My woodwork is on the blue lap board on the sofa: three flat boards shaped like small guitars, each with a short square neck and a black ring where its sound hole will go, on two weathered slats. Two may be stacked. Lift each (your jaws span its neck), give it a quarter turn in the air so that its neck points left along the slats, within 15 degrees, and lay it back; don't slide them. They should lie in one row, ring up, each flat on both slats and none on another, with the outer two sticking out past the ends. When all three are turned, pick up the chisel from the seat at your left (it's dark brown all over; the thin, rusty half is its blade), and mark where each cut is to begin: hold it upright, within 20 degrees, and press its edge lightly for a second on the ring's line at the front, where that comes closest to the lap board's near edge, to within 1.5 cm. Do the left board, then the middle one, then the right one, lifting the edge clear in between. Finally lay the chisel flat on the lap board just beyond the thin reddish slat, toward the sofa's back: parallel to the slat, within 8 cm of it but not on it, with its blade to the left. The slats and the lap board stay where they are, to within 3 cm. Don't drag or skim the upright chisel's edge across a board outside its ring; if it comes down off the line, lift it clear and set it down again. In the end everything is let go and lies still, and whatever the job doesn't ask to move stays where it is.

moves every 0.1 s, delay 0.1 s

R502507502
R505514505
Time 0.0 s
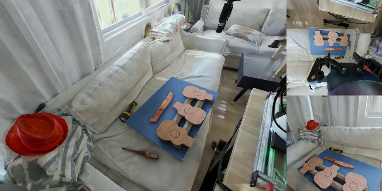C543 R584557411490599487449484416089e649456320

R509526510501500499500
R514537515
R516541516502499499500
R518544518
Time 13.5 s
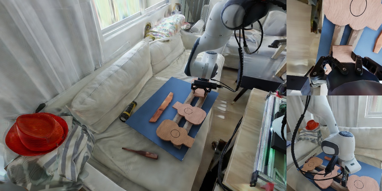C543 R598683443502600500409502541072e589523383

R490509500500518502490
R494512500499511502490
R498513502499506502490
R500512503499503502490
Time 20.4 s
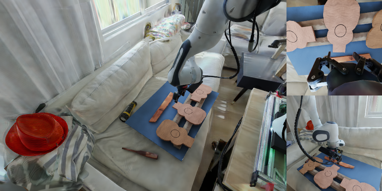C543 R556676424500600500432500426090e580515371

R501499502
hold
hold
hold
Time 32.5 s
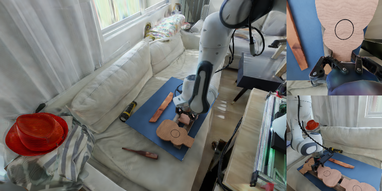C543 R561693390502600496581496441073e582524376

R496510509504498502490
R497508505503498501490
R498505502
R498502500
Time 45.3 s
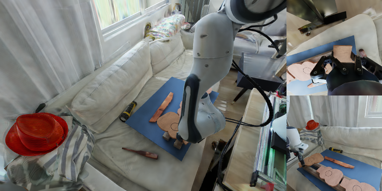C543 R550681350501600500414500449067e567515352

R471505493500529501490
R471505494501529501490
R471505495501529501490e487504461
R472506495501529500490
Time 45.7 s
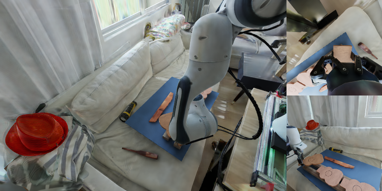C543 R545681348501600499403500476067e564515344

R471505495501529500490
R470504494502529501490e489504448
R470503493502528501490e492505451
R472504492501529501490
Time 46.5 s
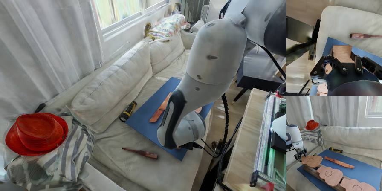C543 R532681344501600499406501534067e560515320

R476516496502523501490
R481522497502517500490
R487527499502510500490
R491530501501505500490
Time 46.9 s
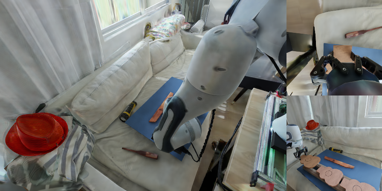C543 R526682342501600499416501555067e560517313

R493529503
R494528503
R493526503
R493525502
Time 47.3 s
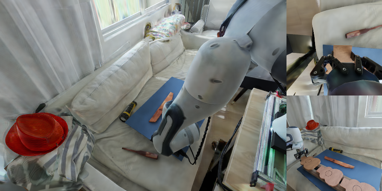C543 R526687342502600499418502557067e559521312

R492524501
R492523501
R493522500
R493521500
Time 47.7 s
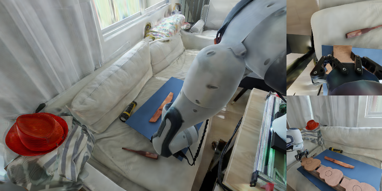C543 R526690343502600500418502557067e558525312

R494519500
R494518499
R494517499
R494517498
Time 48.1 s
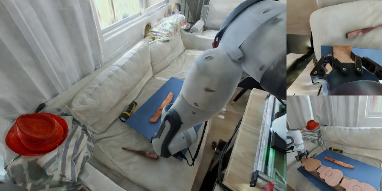C543 R526692343502600500418502557067e558527312

R494516498
R494514498
R494513498
R494513498
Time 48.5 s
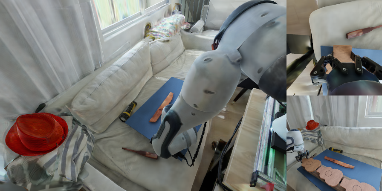C543 R526693343502600500418502557067e558528312

R495511499
R497509501
R498505502
R499502502
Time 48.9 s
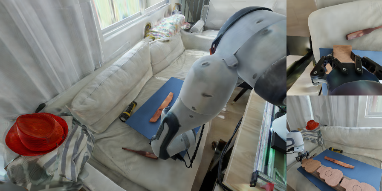C543 R525696342501600499419501558067e558530312

hold
hold
hold
hold
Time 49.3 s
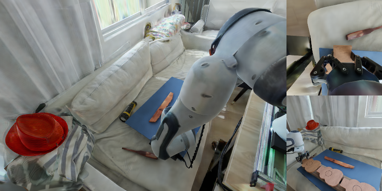C543 R525696342501600499418501558067e558531312

R500499502501500500523
R500499502501500500523
R500491502501500500523
R500483501501500500514
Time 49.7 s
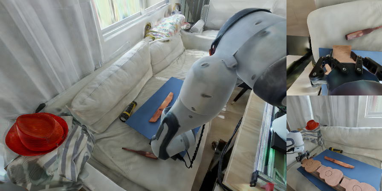C543 R524696343500600500418500558080e558531312

R500462500500498500500
R499442499500497500500
R495438497502489500500
R492441495503482499500
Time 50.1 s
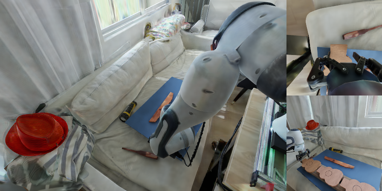C543 R521690344498600501417497556090e558527312

R492457491504477498495
R494473491504475498495
R495485492505474497494
R494492496505473498500
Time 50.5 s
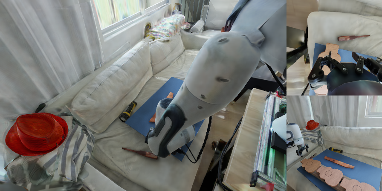C543 R514680343495600505407493537084e560519308

R491494499506473499500
R487495500507473499500
R484497498506473500500
R483500497506473500500
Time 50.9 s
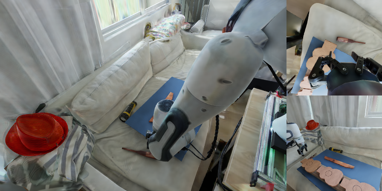C543 R510678343493599509401492511081e560519307

R483502497507472501494
R482503497506472501494
R482504496506473501494
R481504497505473500500
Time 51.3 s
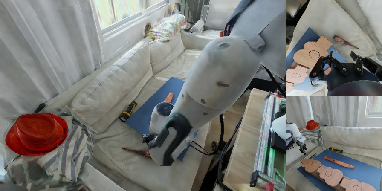C543 R504678343488598513402491482075e560521308

R481503498506473500495
R480503497506473501500
R481503496505473501500
R481504495505473501500
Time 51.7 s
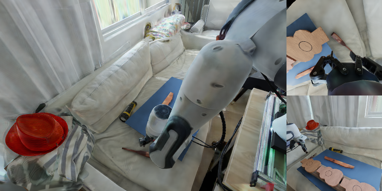C543 R498679343483597515410491456071e559523310

R480504496505472501500
R480504497505472501500
R479504496505472501494
R479504495505473501494
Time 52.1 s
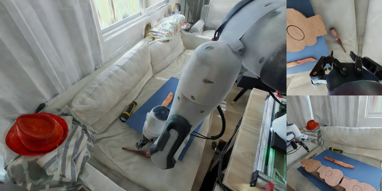C543 R491679343477596515426493433070e558526314

R479505494505473501493
R481505493505475500500
R485505493504480500500
R488505493503483500500
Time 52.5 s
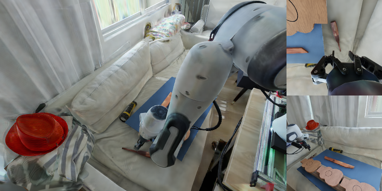C543 R485680343472595514445496417062e557528319

R490504493503485500500
R491504493502486500500
R491504493502487500500
R494504493502489500500
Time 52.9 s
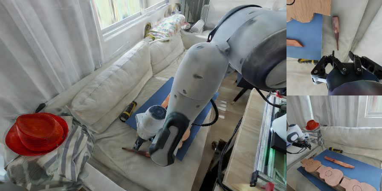C543 R481680343469594513457498410062e557530321

R494504493502490500500
R495505492502490499500
R497504492501492499500
R499504492500494499500
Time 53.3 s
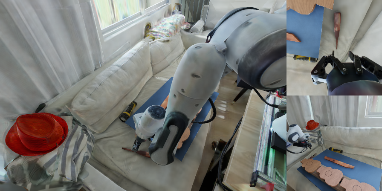C543 R479680343467594512465500406062e557531322

R501504493500496499500
R502504493
R502503493
R502503492
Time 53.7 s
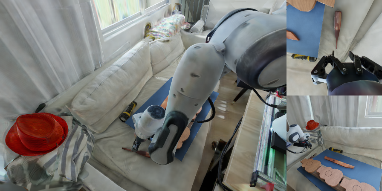C543 R478680343467594512467500406062e557531323

R502503493
R502502495
R502501497
hold
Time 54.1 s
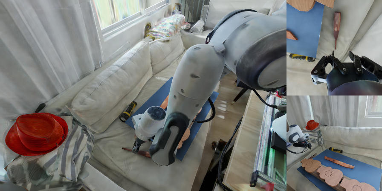C543 R478681342467594511470500405062e557532323

hold
hold
hold
hold
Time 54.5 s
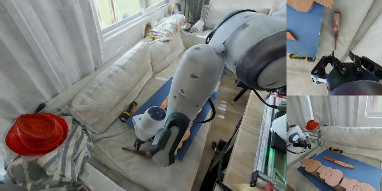C543 R478681341467594511469500405062e557532322

R501499501
R501499502
R501499502
R501499502
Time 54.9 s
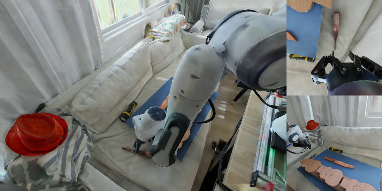C543 R478681341467594511469500405062e557532322

hold
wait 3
R504513501
R506527503
R508541505
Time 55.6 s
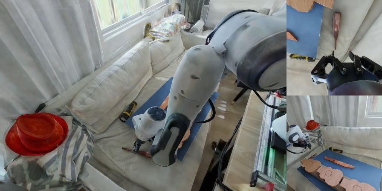C543 R479682341468594511469500405062e557533322

R506551507
R503554509
R498552509
R494547508499501503500
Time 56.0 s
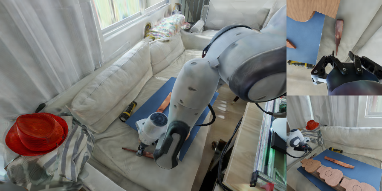C543 R484694342471595511469501405062e557541323

R491540507499502504500
R489533505499501504500
R489525504499501504500
R490521504500501504500
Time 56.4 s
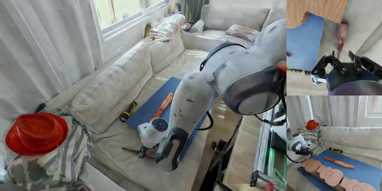C543 R485704343471595511469501405062e558552324

R491519504499501503500
R492517504499501503500
R493516504
R493516504
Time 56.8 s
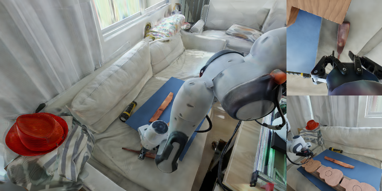C543 R484709344469595511469501405062e560557324

R494515504
R494515503
R495512503
R495509504
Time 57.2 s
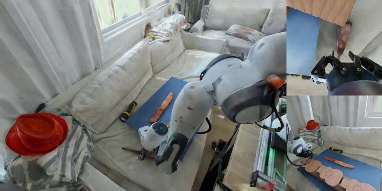C543 R484711344469594511468501405062e560561324

R495507504
R495505504
R495505504
R496505503
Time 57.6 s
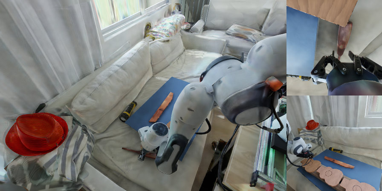C543 R484712344468594511468501405062e561562324

R497505503
R498504502
R498502500
R499501498
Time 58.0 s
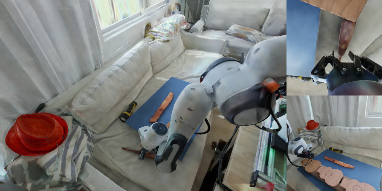C543 R483713345468594511468500405062e561564325

R499499496
R500499497
R500499498
hold
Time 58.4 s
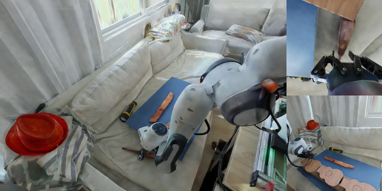C543 R483714345468594511468500405062e562564325

hold
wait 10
R501499500501500500460
R501499500501500500460
R501499500501500500460
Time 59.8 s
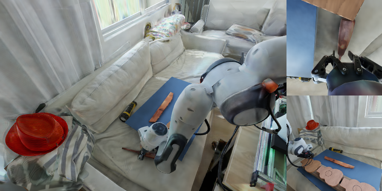C543 R483714345468594511468499405052e562564325

R501499500501500500460
R501499500501500500464
R501499500501500500472
R501499500501500500472
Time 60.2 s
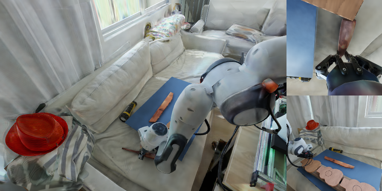C543 R483714345468594511468499405029e562564325

R501499500501500500472
hold
R501499502
R501499502
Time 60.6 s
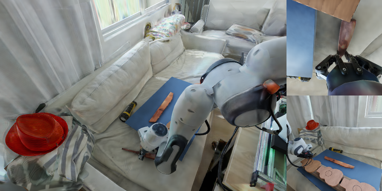C543 R483714344468594511468500405029e562564324

R501499502
R500493502
R500487501
R497468498
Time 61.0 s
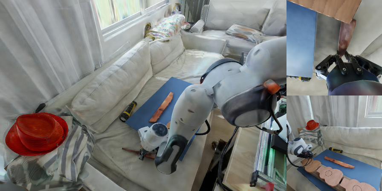C543 R483714344468594511468500405029e561563324

R494450495
R494432494
R497420493
R501413494
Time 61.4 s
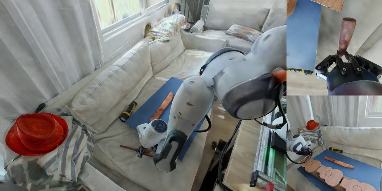C543 R481703344467594512467501406029e559553324

R506411495
R518420496500495493490
R528430498502491487490
R538449499503488481490
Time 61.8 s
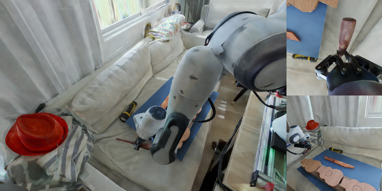C543 R480680345468594513469502405029e557531322

R541463501505486478490
R540473501505485477490
R537480502506483478490
R534483503506483478490
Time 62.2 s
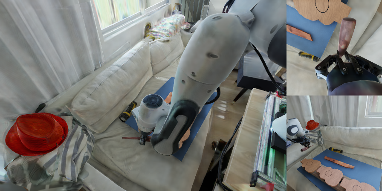C543 R491669346487598514481512402029e560515315

R532484505506483478490
R530484506506483477490
R528483506506482478490
R526482507506482478490
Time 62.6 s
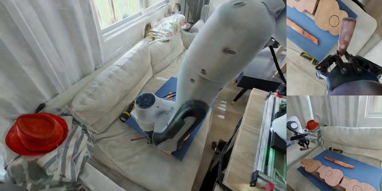C543 R502666347506598519500520402029e562511309

R525482507506482478490
R525483507507482478490
R524483508507482478490
R522483508507482478490
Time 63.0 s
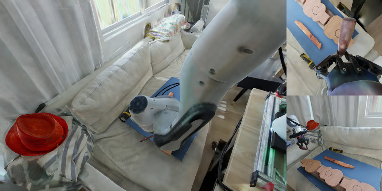C543 R512662349524593527520523405029e564509304

R520483509507483477490
R519483509507483477490
R517483511507482478490
R516485512507482478490
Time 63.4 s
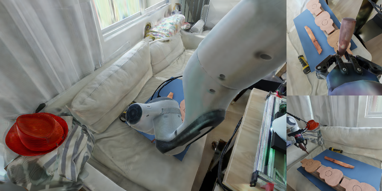C543 R523657350539584537539521410029e565508299

R517486513508482478490
R517486513508482477490
R517487514509481477490
R517488514509481477490
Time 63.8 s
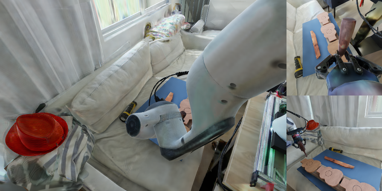C543 R532652352550572548556515419029e566509295

R516488515509481478490e499516487
R516492515509482479490e498519488
R515496514508484481490
R512500511506486483490
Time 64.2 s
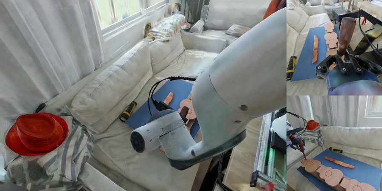C543 R540649355555557561571507430029e567511290

R505507508505490488490
R499510506503493493490
R493512505503495496490
R490512504502496497490
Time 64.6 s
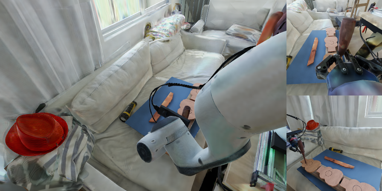C543 R546650356556549567576501435029e567515288

R487512503502496498490
R486514502501496498490
R486514502501496498490
R486512502501497499490
